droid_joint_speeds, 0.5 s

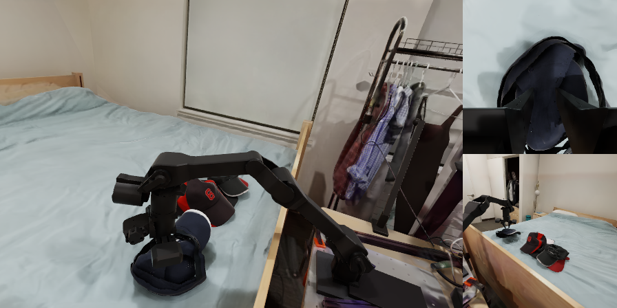R joints 19 143 131 -76 -2 -22, 463 165 100, 4 4 -100, 66 -75 -1, 24. Camera 212 536 592, 24 -88 -42, -94 -31 11

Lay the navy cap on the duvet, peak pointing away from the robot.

[-0.01, -0.08, 0.03, -0.06, -0.01, -0.01, 1.00]
